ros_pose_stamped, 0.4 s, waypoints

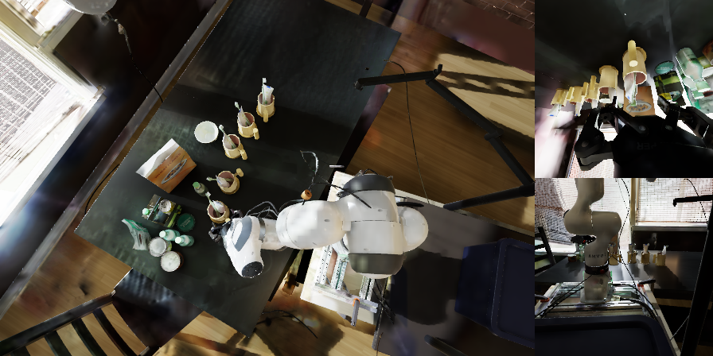R 528 86 206, 55 -39 -74, 58 82 0, 88. Camera 321 139 1337, 8 -23 -97, -95 -32 0
pose: {position: {x: 0.5276, y: 0.0858, z: 0.2058}, orientation: {x: 0.282, y: 0.890, z: -0.110, w: 0.341}}
gripper: {position: 0.0882}

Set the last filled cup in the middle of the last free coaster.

finished: true
